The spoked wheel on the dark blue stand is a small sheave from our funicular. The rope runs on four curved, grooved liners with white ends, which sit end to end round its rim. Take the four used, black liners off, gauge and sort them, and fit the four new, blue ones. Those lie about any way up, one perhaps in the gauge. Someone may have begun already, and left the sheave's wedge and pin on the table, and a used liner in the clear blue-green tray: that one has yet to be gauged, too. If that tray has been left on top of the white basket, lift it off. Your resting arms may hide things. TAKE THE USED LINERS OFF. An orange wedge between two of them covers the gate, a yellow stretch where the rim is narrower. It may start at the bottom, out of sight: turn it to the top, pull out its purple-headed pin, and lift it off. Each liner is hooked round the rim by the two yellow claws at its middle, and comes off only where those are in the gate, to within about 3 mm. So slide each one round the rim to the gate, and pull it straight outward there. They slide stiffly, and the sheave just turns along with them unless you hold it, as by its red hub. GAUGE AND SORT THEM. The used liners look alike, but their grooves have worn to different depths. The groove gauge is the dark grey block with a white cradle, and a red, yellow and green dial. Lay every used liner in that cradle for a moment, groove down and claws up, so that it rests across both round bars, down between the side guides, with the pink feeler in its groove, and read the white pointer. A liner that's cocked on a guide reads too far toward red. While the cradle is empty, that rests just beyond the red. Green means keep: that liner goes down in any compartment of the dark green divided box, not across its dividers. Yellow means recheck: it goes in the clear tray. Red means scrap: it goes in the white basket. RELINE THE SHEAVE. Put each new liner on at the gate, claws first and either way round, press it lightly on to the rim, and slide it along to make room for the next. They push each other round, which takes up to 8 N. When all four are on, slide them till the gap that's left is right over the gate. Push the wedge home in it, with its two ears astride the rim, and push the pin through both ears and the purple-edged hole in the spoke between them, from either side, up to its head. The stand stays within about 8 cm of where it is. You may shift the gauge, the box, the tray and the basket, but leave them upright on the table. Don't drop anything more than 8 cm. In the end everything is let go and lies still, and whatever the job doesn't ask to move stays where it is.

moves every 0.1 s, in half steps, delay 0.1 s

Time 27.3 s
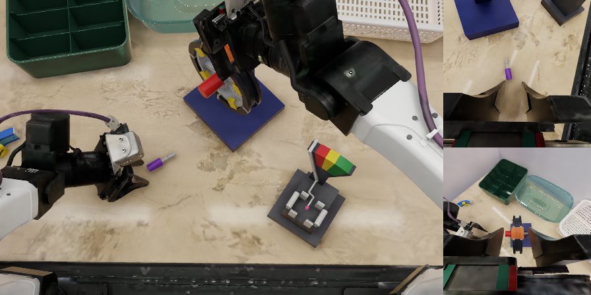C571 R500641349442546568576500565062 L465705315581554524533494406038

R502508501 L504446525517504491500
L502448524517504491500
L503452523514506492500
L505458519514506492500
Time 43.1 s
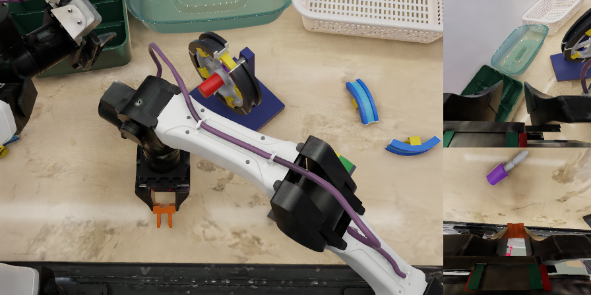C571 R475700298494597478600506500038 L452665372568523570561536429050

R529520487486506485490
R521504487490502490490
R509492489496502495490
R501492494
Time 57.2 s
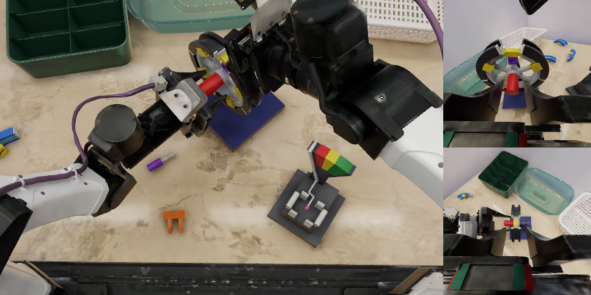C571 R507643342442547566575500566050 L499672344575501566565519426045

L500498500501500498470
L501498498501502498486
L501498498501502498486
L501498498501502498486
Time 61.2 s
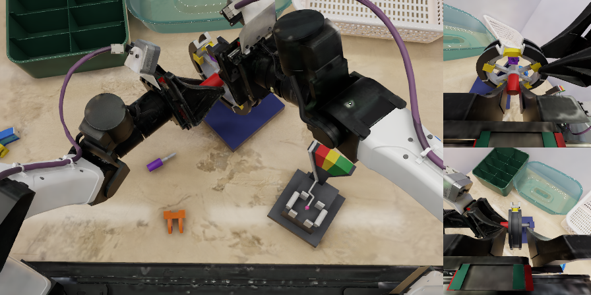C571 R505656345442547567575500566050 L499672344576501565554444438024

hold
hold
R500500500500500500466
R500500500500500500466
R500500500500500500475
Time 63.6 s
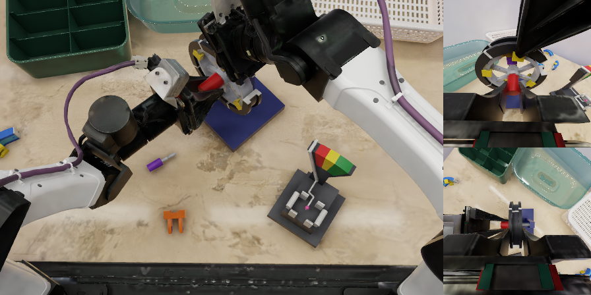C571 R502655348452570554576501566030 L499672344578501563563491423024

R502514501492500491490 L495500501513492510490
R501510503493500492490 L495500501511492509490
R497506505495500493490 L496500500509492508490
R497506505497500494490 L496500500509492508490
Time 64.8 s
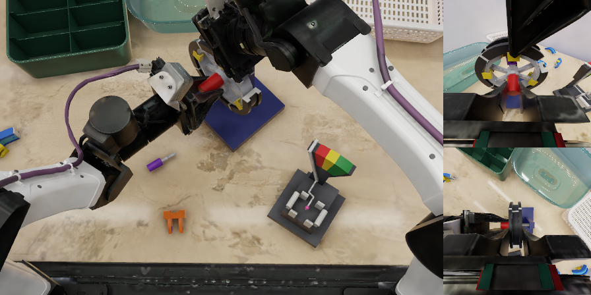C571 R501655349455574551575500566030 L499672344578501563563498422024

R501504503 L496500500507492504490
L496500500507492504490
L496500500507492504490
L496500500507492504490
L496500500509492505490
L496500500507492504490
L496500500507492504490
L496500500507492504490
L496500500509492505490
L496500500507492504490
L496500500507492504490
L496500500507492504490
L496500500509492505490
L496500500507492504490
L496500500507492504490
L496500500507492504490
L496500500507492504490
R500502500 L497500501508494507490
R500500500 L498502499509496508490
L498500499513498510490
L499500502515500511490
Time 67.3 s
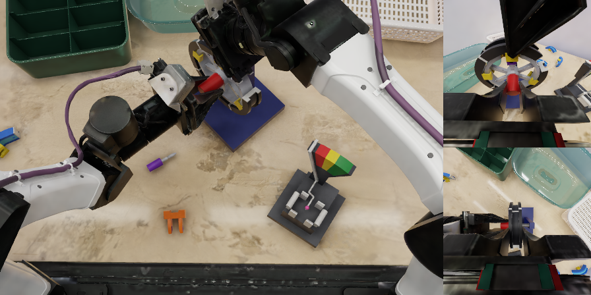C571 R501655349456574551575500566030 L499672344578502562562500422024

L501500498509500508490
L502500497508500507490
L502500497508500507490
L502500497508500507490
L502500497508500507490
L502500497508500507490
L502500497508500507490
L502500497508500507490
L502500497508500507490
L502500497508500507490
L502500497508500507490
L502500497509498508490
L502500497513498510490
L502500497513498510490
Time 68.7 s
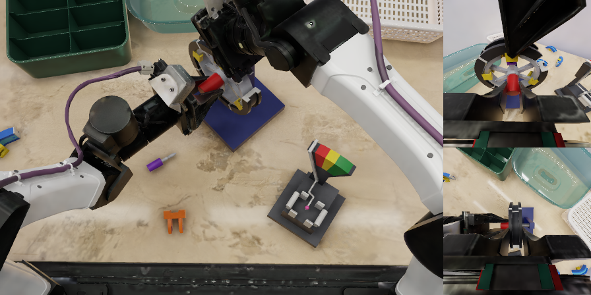C571 R501656349456574551575500566030 L499672344578502562562501422025

L500500500515498511490
L500500500513498510490
L500500500513498510490
L500500500511498509524
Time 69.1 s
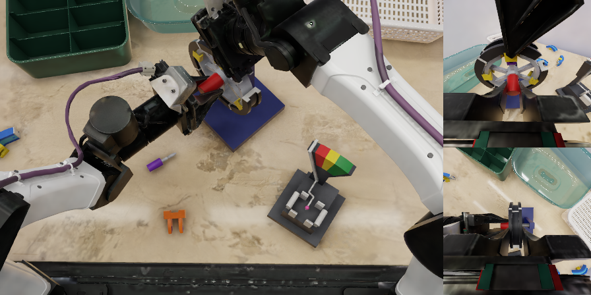C571 R501655349456574551575500566030 L499672344578502562562503422025

L500500500511498509524
L499502497508498507521
L501510491
L503512488
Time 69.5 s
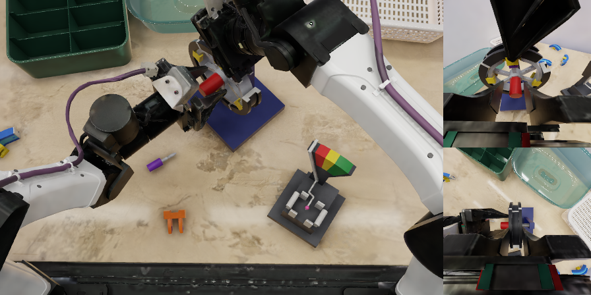C571 R501655349456574551575500566030 L499671346578500563563510423048

L504512486
L503512488
L498512487
L496510486
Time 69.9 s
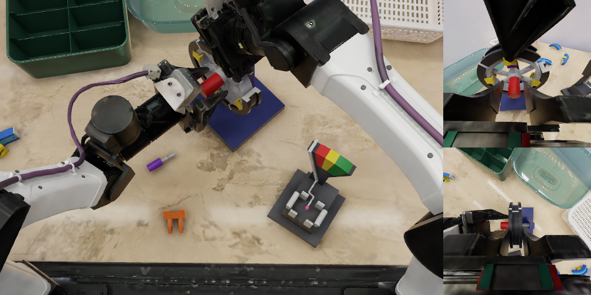C571 R501655349456574551575500566030 L499671345578501563563511423048

L482506476497504498500
L468498468
R503500499 L452488459
L444476456503502495500
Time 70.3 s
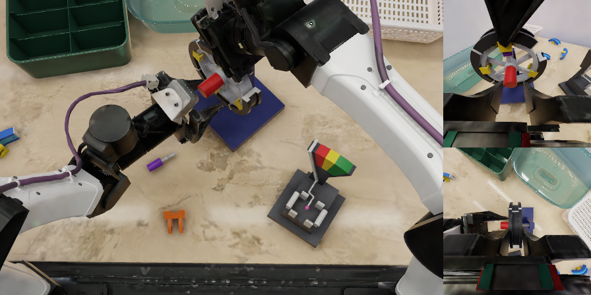C571 R501655349456574551575500566030 L497676342578505563562510422048

L459474472504502493500
R504500498498500499490 L468480479503502495500
R506500494497500498490 L477492484
R507492492 L477500487
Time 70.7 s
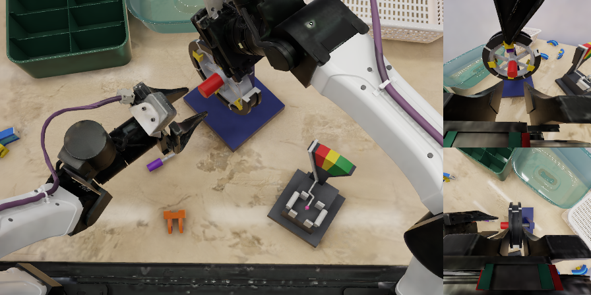C571 R501655349456574551575500566030 L490673336578502563563511423048

R509486492495500497490 L483494490499500497500
R508474491495500497490 L491494495
R509464489495500497490 L495498497
R509458484 L496500500
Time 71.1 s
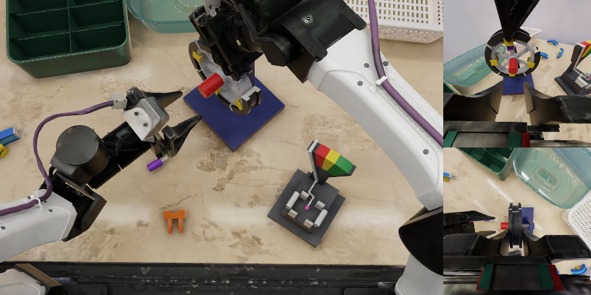C571 R500655350456575549575500566030 L488672335577501563563511423048

R511454485 L496498500
R510448487503500502490 L496498500
R509442489506500506490 L496498500
R508440491508500507490 L497500498
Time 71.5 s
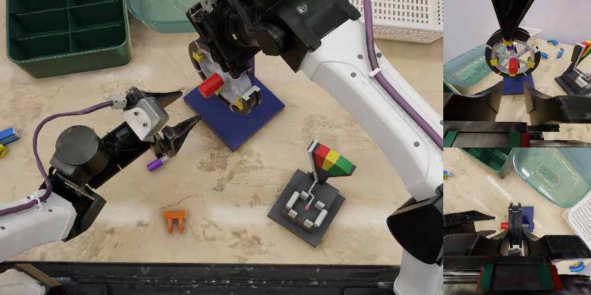C571 R500655350458577548575500566030 L488672335577501563563511423048

R505438491508500507490
R505440491508500507490 L499504497
R506446490506500506490
R510454487506500506490
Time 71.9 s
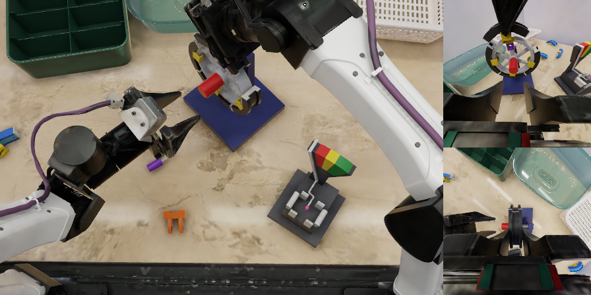C571 R500652351458576549575499566030 L488672335578501563563510423048

R507458483503498506490
R507462481500498507490
R505462480500498507490
R505462480500496507490
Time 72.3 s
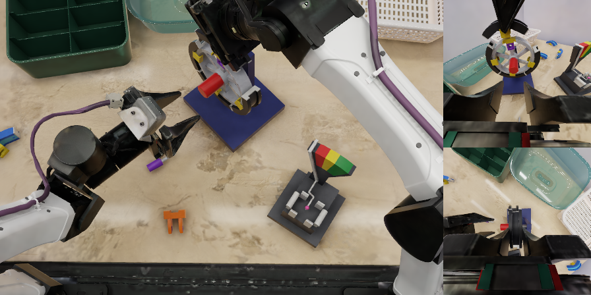C571 R500651352459576551576498565030 L487672335578501563563510423048

R504464481500496507490
R504468486500498507490
R501472487501498505490
R499478490501498505490
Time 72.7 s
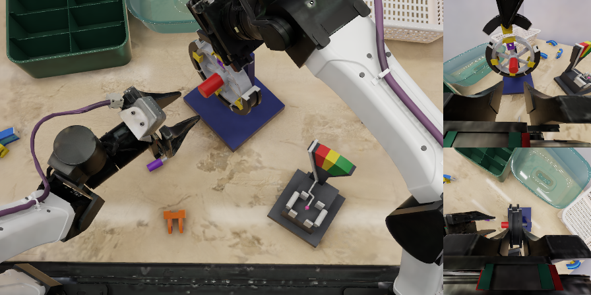C571 R501649350458575550576499565030 L487672335578501563563510423048

R499490495
hold
R497508501
R496510502
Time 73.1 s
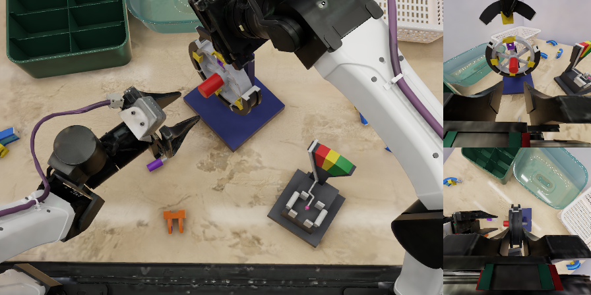C571 R501645349456574551575499566030 L487672335578501563563510423048

R498510503
R500510504
R498510503
R498510503
R499508502
R498508503
R498508503
R502508497498500496490 L500496496507502504514
R507508492494500494490 L501492491512504507514
R504494493495500497490 L493478475525506512511
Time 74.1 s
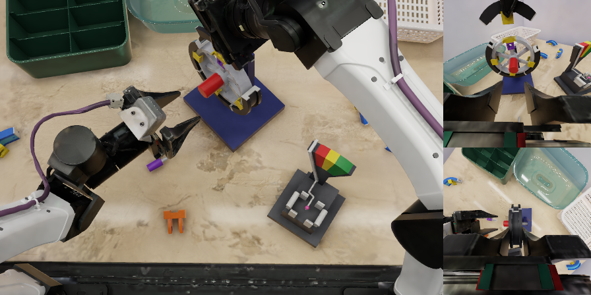C571 R501645349456574551575500566030 L487672335578501563563510423056

R502480497 L487468462537508517500
R497478494491502504490 L482456451546508520500
R496486486483502509490 L482448448552508521500
R502498473470504515490 L487444451555508520500
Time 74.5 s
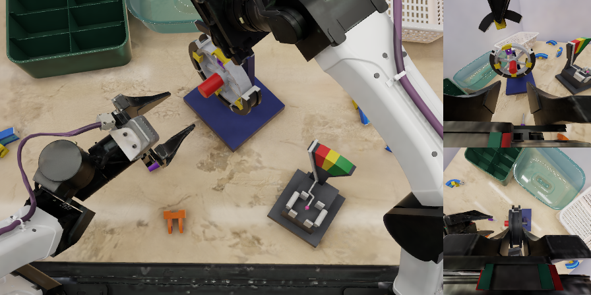C571 R501642349455574551575500566030 L485668330579496562561523424061

R499504465460506521490 L492442458555508520500
R502498469454510527490 L499442462555508520500
R502494469451510532490 L504444465554508522500
R500490468450510534490 L510452467553508524500
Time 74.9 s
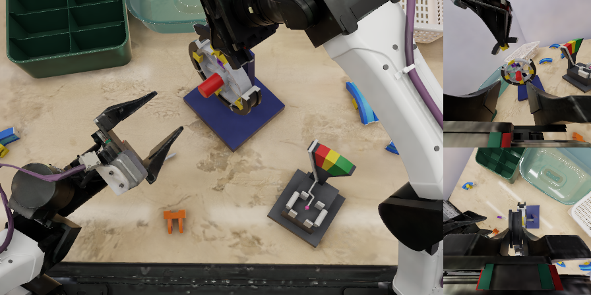C571 R500640346450575543576515563030 L481655324580483557558547433061

R497490466449510535490 L514460471555508525500
R494486466451510536490 L523464481555508525500
R494484466450508538490 L528462488555508525500
R494482466450508538490 L537446496561510522500
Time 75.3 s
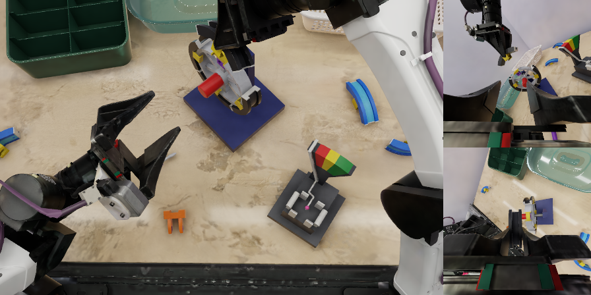C571 R501637343438573531575542550030 L482647319585477548549570448061

R497484466450508538490 L543430502565510519500
R498484464448508537490 L549416512565510515500
R498472464454506540490 L549414515562508513500
R498450464461508544490 L543424513551508508500
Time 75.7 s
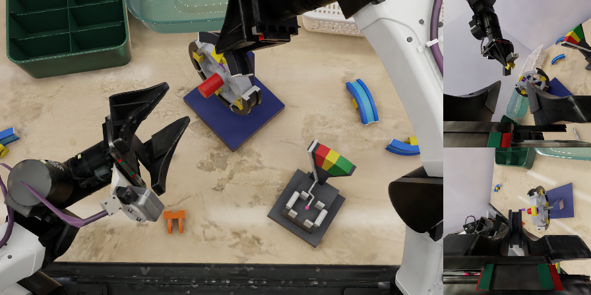C571 R502639341430569517571564531030 L487643321589476539538585464061

R499440462464508546490 L537436512541506505500
R499436462464508546490 L527456506527504502500
R498436467464508546490 L520468502519504499500
R499442469464508546490 L514474499514504499500
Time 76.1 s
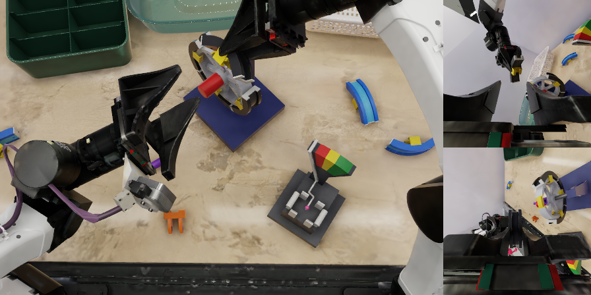C571 R503636338420559510560579511030 L491637324591474533535591476061

R500446472462508545490 L512474500513502498500
R501452470467506541490 L512476500510502499500
R503454471475504536490 L511476502508502498500
R504460472479502529490 L509480501506502497500
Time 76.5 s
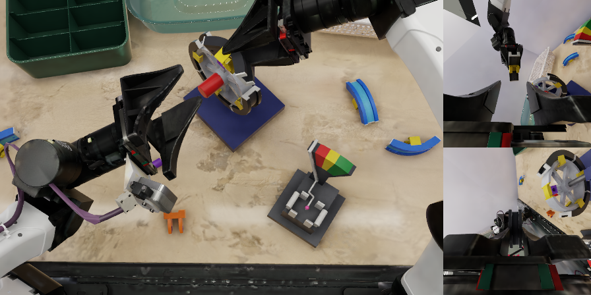C571 R504634335412547505546588489030 L492636324591473532534591479061

R506468473485500522490 L504490500
R507476476490498517490 L503498499
R507482476495498513490
R505482480497496510490
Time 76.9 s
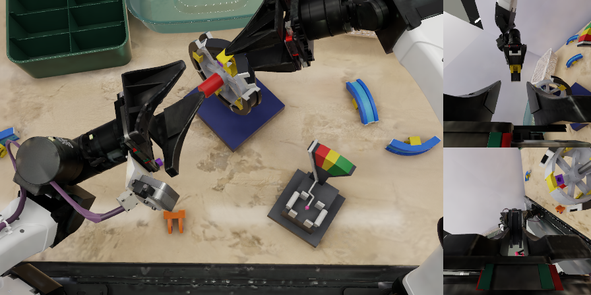C571 R504633333409541504539590480030 L493634324591472530535592481061

R505478484502496508490
R504476486502496508490
R504478486503496506490
R504478486503496506490
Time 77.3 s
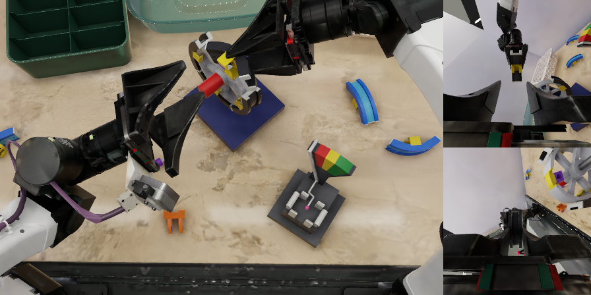C571 R504633333408540503538590478030 L493634324591471530535592481061

R505480487503496506490
R503484490504498505490
R501492494
hold
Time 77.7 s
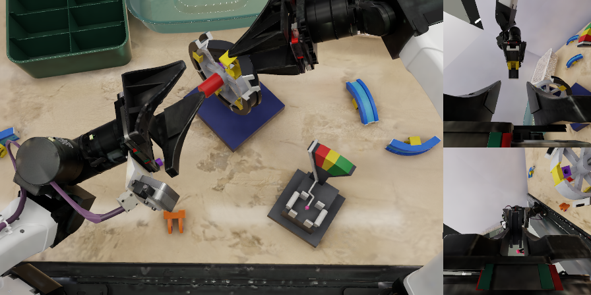C571 R505629331407537503536591480030 L493634324591471530535592481061

R499510502
R498512503
R498508503
R498506503
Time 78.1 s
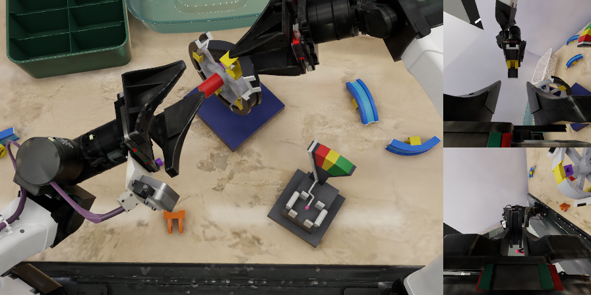C571 R505629330407536503535592481030 L493634324591471530535592481061

R498506503
R498506503
R498506503
R501506503
R501506503
R501506503 L501496503502500501500
R499506502 L501492505503500499500
R499506502 L513492521
R499504502 L524494535
R501504503 L521494531
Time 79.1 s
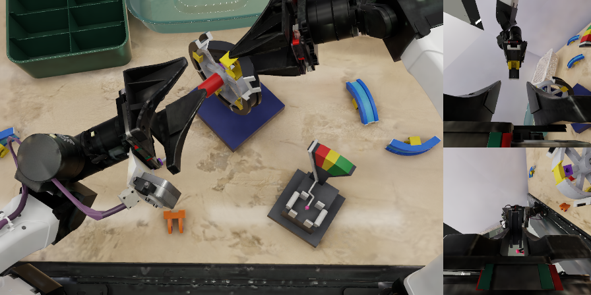C571 R505630330407537503535592481030 L494633325591471530535592481061

R501504503 L523492525
R501502503 L520486518
L521484519504500498500
L518488522
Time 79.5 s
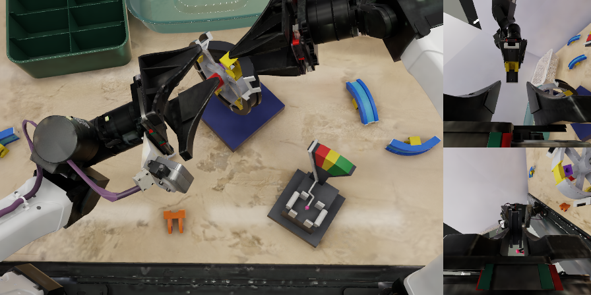C571 R505630330407537503535592481030 L498633329592472529534592479062

L508492514
L507492511
L507492511
L511490513
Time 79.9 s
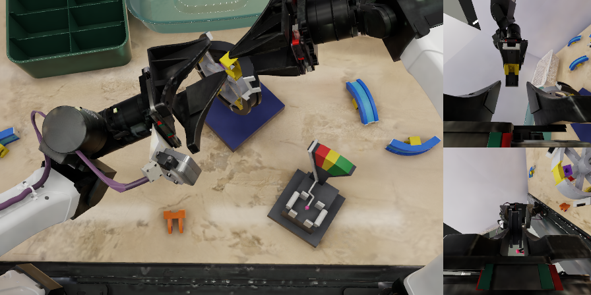C571 R505630331407537503535591480030 L501632331592472528534592479062

L512490516
L507492516
L504494514503496499500
L500496512
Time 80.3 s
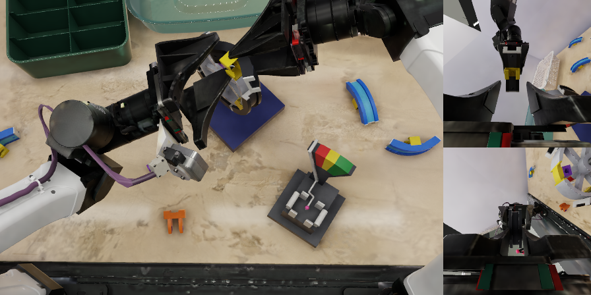C571 R505630331407537503536591480030 L503631332592472526534592479062

L497498510
L496498507
L496498507
L496498507
L496498507
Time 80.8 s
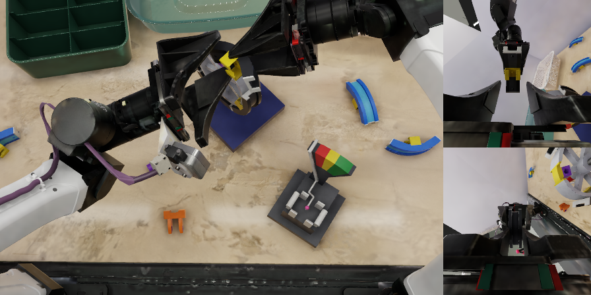C571 R505630331407537503536591480030 L504631333592472527534592479062

L496498507
L496498507
L497498505
L498498503
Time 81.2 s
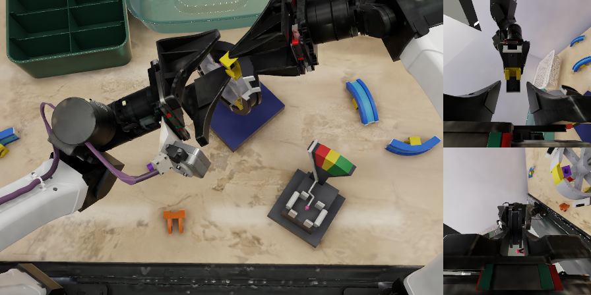C571 R505630331407537503536591480030 L503631333592472527534592480062

hold
hold
hold
L498500499500500500460
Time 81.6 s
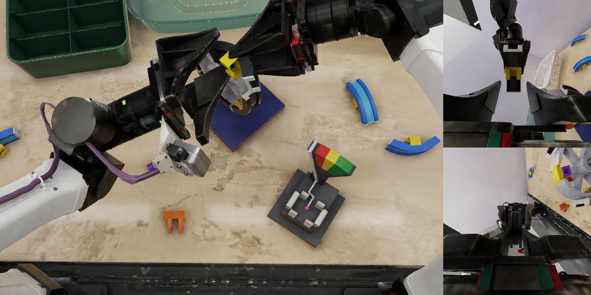C571 R505630331407537503536591480030 L503631334592471528535592481062

L499500497500500500460
L499500497500500500464
L499498497501500498486
L498498499501500498487
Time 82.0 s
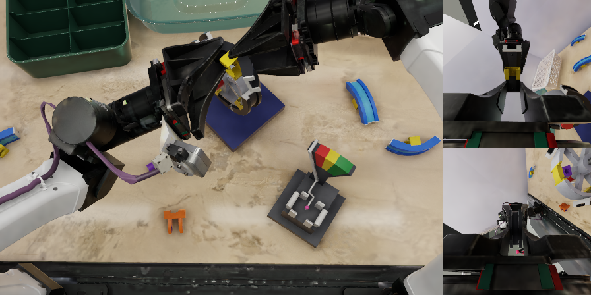C571 R505630331407537503536591480030 L503631333592472528534592480030

L498498499501500498487
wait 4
R500502500498500499525
R500502500498500499525
R500502500498500499522
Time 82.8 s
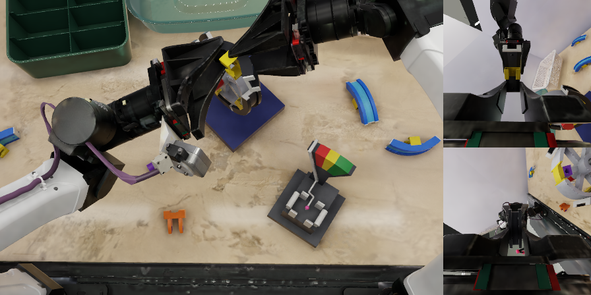C571 R505630331407537503536591480042 L503630333591470527535592482030

L502508501
L502512501495500504490
L501512503495500504490
L501512503495500504490
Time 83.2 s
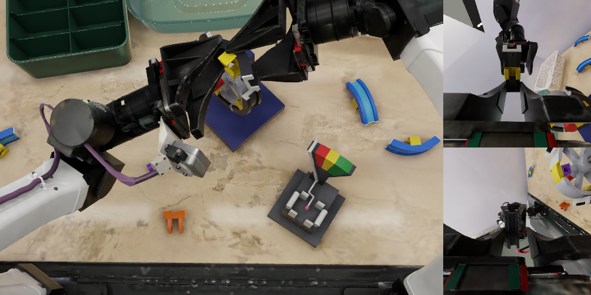C571 R505630331407537502536591479054 L503629333591469527536592483030

R501502498502498501500 L501512503495500504490
R502502492500496500500 L503510499
R518502489497494501500 L502512501494500503490
R531500486494492499500 L502514501494500503490
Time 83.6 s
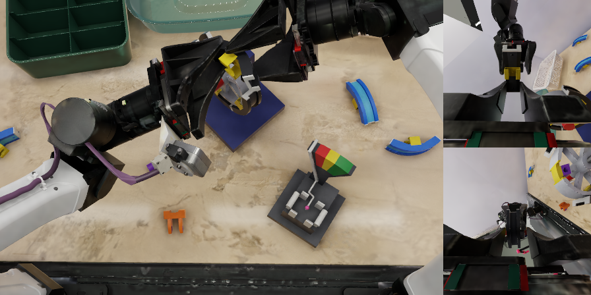C571 R505630331407537502536591479054 L503630333591470528535592481030

R550488506499494502500 L503532499483500509490
R562476524503496506500 L503550495472502516490
R547478515505494507500 L501546494475502515490
R538488526504496509500 L498548476468504519490
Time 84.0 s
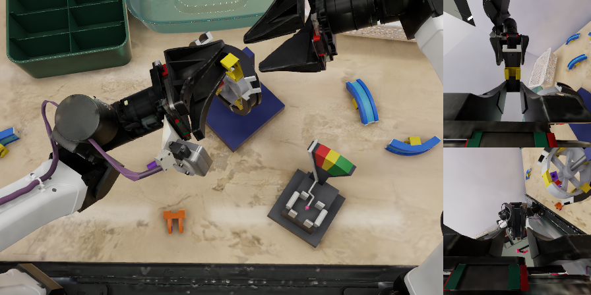C571 R513629335408539504538590480054 L504635334593477530531592475030

R530496536506498510500 L496554459462504522490
R518494529505498512500 L499548462466504519490
R513496521503498511500 L499550451464506523490
R510496510501498510500 L497560450459506527490
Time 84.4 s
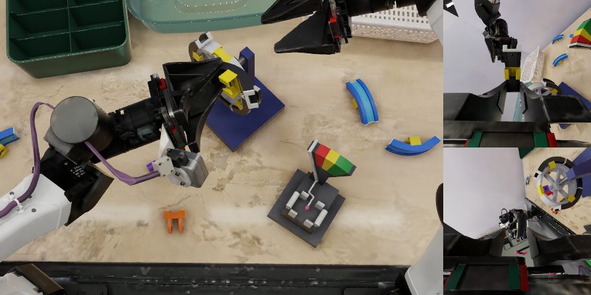C571 R517630341408539507537591481054 L502639329594489531523590463030

R503490502502494508500 L497570441453508533490
R500490500502494508500 L497564434452508535490
R499490497502494508500 L499560435454508536490
R501490491500494507500 L501552438456508537490
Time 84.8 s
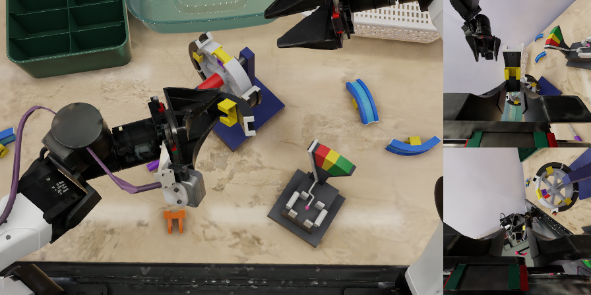C571 R518630343408538508536591481054 L501647321595509529509584446030

R501490491500496507500 L505546440457508538490
R501490491499496509500 L506542441457508538490
R501490491500496507500 L508540442459508539490
R501494494501496505500 L511542444461508540490
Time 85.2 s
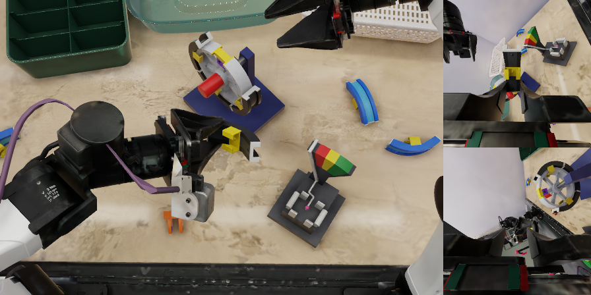C571 R518629343407537507535592481054 L502653313593531522493572431030

R500498496 L517548447461508544490
L518550448462508545490
L521548452464508546490
L523544453466508547490
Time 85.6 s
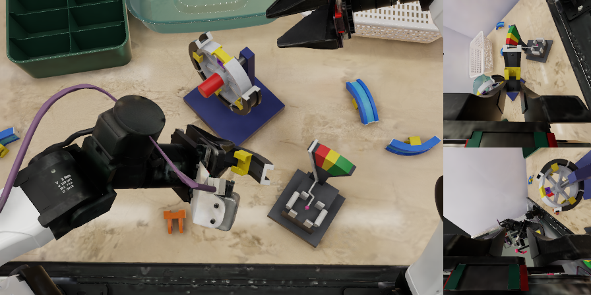C571 R518628342406535505533593482054 L505659306584553512476557421030

L526544455468508548490
L528542456468508548490
L528544459469508549490
L528542459471508550490
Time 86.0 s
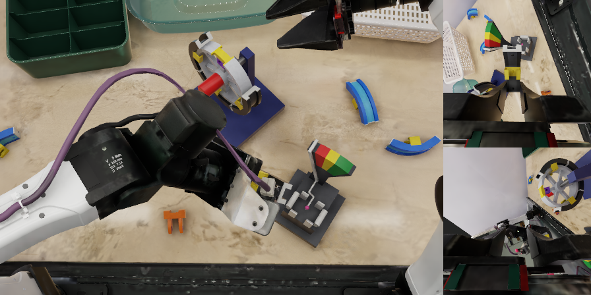C571 R518629342406535505533593482054 L511666301569572500461537416030

L530540460472510553490
L528538459473510554490
L534536462475510550490
L534534464478510550490
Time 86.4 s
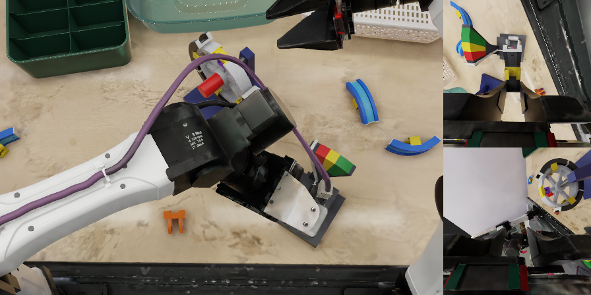C571 R518629342406535505533593482054 L518672297549586489450517415030

L543532474484510535490
L547528483490508522490
L536524486491506511490
L523522492493504505490
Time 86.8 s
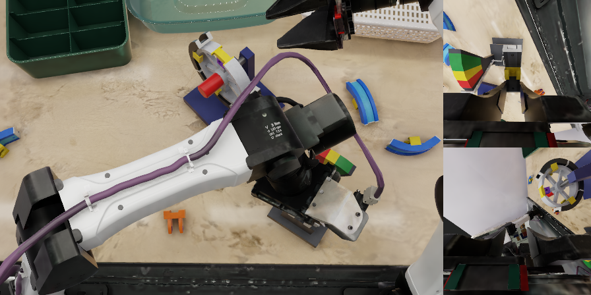C571 R518629342406535505533593482054 L527677296534593483444505417030

L516524496494504503490
L509526496494502503490
L511524497495502501490
L510522499493502500490
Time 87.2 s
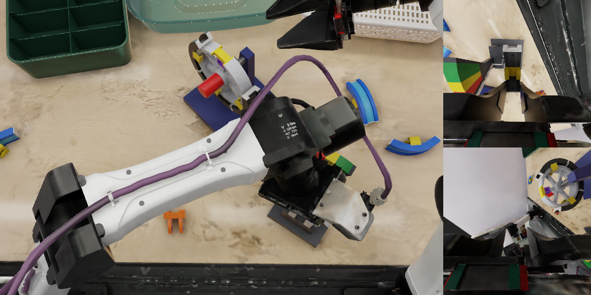C571 R518629342406535505533593482054 L529681297531593482444502417030

L511520502494502499490
L510522503494502499490
L512524503494504499490
L513522505494502499490
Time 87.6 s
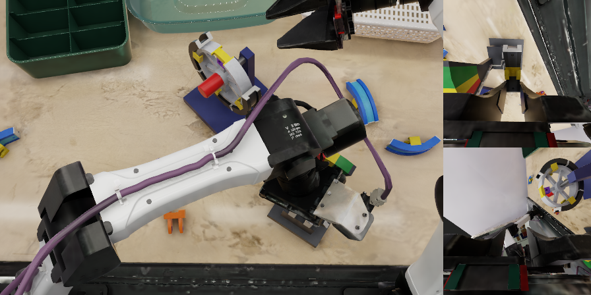C571 R518629342406535505533593482054 L529683297529594481444501417030

L516520509494502499490
L514512508495502497490
L514504508496502495490
L513496505497502494490
